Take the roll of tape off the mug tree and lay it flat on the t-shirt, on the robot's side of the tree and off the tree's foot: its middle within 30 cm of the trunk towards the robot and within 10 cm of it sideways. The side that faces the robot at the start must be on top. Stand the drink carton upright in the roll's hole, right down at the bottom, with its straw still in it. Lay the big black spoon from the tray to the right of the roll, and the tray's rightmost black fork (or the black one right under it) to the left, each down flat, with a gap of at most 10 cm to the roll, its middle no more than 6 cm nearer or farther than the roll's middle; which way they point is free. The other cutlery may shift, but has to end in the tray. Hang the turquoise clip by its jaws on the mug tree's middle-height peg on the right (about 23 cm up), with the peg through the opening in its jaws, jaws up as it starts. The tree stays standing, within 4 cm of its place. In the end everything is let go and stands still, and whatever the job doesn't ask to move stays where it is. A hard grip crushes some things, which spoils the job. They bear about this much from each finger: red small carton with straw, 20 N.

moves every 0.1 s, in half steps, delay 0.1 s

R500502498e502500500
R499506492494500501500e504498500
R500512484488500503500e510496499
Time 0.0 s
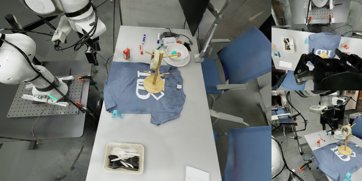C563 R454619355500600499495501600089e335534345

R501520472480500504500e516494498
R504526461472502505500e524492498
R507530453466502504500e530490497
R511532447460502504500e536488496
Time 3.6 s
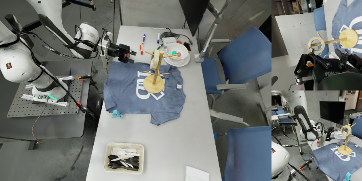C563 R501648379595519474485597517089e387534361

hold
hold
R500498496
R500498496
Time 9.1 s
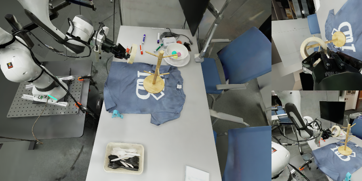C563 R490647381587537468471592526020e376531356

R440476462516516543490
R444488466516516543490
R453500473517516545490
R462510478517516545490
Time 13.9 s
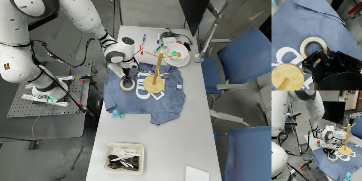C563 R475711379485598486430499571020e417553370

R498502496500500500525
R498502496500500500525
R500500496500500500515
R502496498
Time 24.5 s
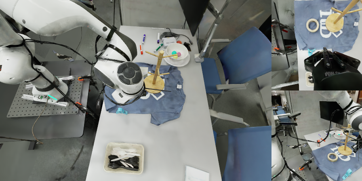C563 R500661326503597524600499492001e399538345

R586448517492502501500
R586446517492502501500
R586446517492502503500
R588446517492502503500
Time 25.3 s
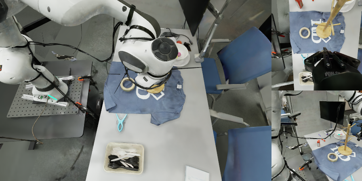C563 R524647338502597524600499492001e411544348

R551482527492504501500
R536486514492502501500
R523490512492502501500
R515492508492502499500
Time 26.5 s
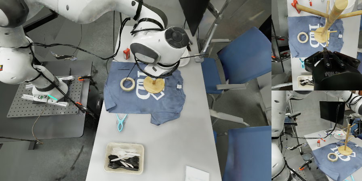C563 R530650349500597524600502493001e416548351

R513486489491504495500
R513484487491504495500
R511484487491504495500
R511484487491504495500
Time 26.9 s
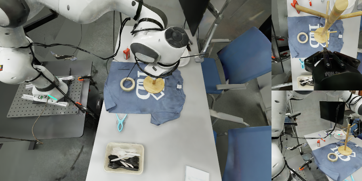C563 R530650349500597523600501492001e416549352

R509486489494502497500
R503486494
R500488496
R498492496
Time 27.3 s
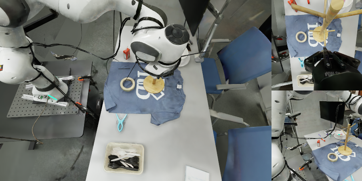C563 R532649348502598520600499491001e416548352

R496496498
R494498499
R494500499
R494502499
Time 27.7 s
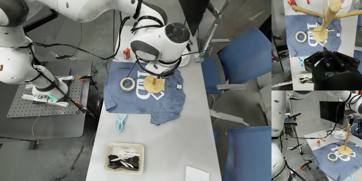C563 R532648348503598520600499491001e416548352

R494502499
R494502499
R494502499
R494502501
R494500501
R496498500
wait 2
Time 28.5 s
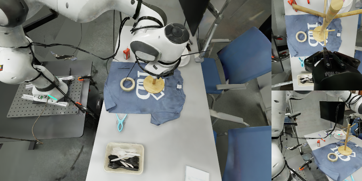C563 R532648347502598520600499491001e416548352

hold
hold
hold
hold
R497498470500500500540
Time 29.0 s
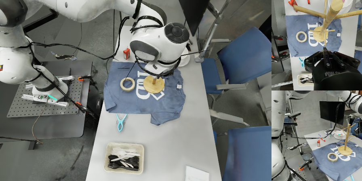C563 R531648348502598520600499491001e415548351

R492496441500500500540
R492496441500500500540
R486498441498484498540
R481500452495470494538
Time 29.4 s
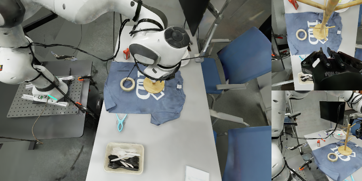C563 R530647340502598519600500491040e415547350

R476504462493456493525
R473506471493450491513
R471508475493448489500
R473508477493446487500
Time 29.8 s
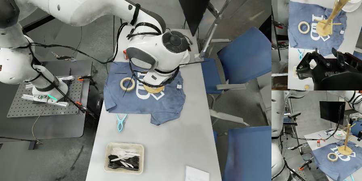C563 R526648334500599515599498514065e413546348

R471510477493446487500
R472510479491444487500
R472508479491444487500
R474508479491444487500
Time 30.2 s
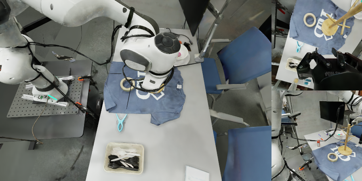C563 R521650330501599511591495541065e410543348

R474508479493444487500
R473508477493446487500
R473508475493446487500
R473508475491446487500
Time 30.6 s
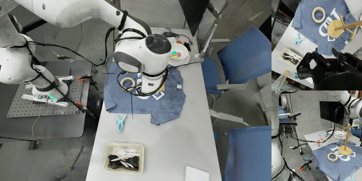C563 R516652327503600507576493564065e406541347

R473508477491444487500
R474508479491444487500
R474510479491444487500
R473510477491444487500
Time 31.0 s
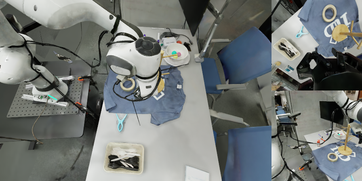C563 R512653323505600503558494581065e402539345

R475510474491446487500
R475510474491446487500
R477510474491446487500
R477510474491444487500
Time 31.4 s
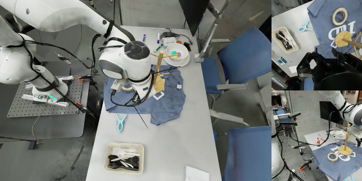C563 R508656320509600501533496594065e398537344

R475512474493444487500
R473514471495446486500
R470518467501446486500
R468522467507448485500
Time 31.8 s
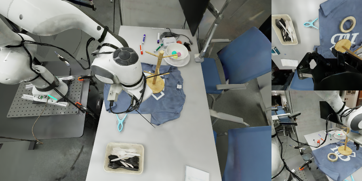C563 R503659316513599500505499600065e395536343

R470526467512448483500
R472530465512448483500
R474532464512450483500
R478534466512450483500
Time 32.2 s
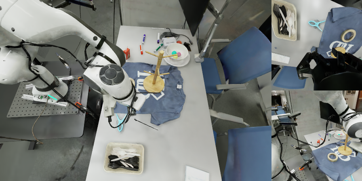C563 R496664310517598509476495597065e394535340

R482538466512450483500
R484544465510450485500
R486550465513450487500
R488554465513450487500
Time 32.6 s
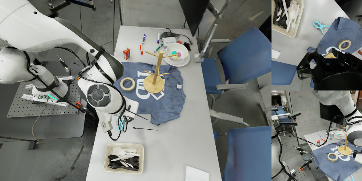C563 R489669305519596519450493586065e394536337

R492554463513450487500
R498554460515452486500
R502552460515452486500
R504552459514452484500
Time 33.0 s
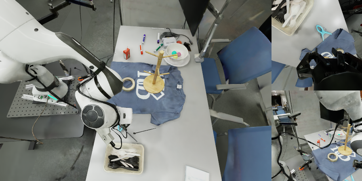C563 R482677300515594530426491567065e398539332

R506554457514450484500
R506554459516450484500
R506554457516452484500
R504556457516452484500
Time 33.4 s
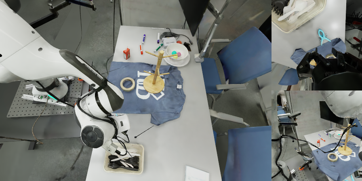C563 R477684295510592539410492543065e403543326

R513544467511466487500
R511542467511468489500
R511538471509468489500
R507534471509468491500
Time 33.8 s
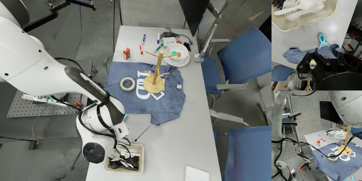C563 R475689291507589544404494528065e407547320

R509528473505478493500
R509526473505480493500
R510524477505482493500
R510524477505482493500
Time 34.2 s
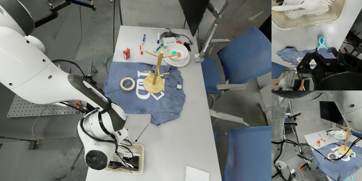C563 R473692289504588547401496516065e409550317

R508524477505482493500
R508526477505482493500
R508526477507482493500
R510524479506486495500
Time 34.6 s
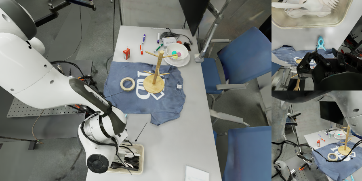C563 R472693287501588548400497507065e409552315

R514520480506492495500e502526462
R516516484504496496500e500522466
R517512488504498496500
R517510486
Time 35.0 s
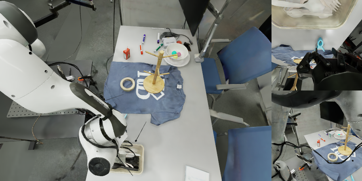C563 R471695286500587550400498502065e410553312

R517510486
R515510488
R511510493
R506508495
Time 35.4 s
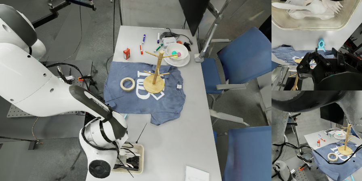C563 R473696285501586550400499503065e410555311

R502504500
hold
R498496502
R498494502
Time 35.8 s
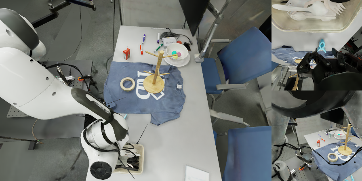C563 R473697284501586551400500502065e410556310

R498494502
R498494502
R498494502
R498494502
R498494502
R498494502
R496494502
R496496502
R496498502
R496500502
R494502503
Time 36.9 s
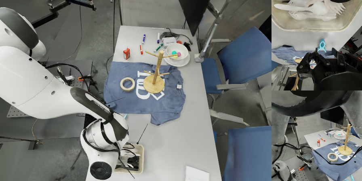C563 R474696284501586551400500502065e410555310

R494502503
R496502502
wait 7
R504524502
R509548507
R511564513
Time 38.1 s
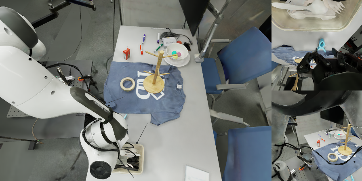C563 R473696285501586551400499502065e410555310

R514578517500502500500
R516576520e521544466
R516568520e514542464
R512558521
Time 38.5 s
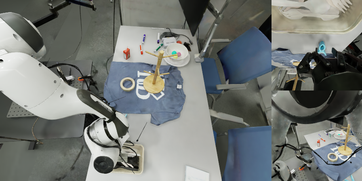C563 R473704288500587549400499502065e413558309

R504550518
R503536510
R505524506
R508516501
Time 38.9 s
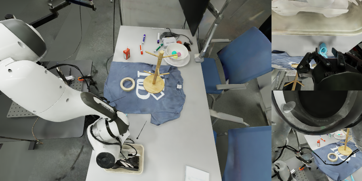C563 R473710291500587550400499502065e414561306

R508512499
R508512499
R508512499
R506512499502504500460
R506512499502502500460
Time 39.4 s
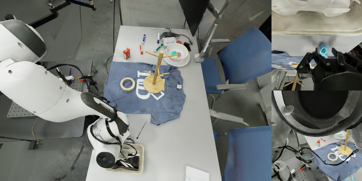C563 R473711291501587550400499503064e414562306

R506508497502502500460
R508504497502502500460
R508500497500502500468
R506500499500500500468
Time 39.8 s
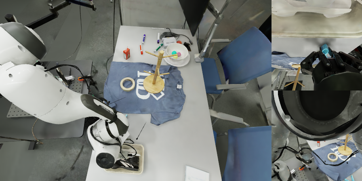C563 R473712290501586550400500503033e413562305

R504500500500500500468
hold
hold
hold
